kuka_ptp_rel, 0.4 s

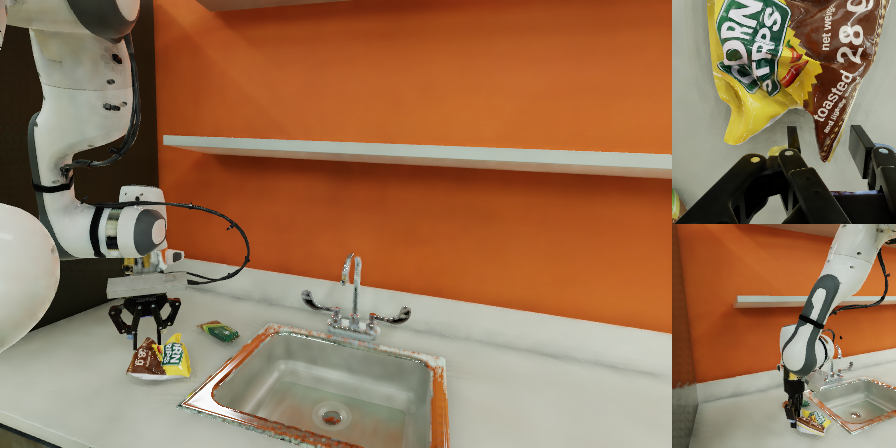R joints 22 21 3 -137 -3 158 -20, 450 223 44, 0 1 -100, -72 69 0, 41. Camera -90 -353 444, 95 27 -16, 28 -96 6

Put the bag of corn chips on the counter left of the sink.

PTP_REL {A1 -0.24, A2 -2.56, A3 0.26, A4 -0.37, A5 0.38, A6 -2.25, A7 -0.32}
GRIP(44.7)
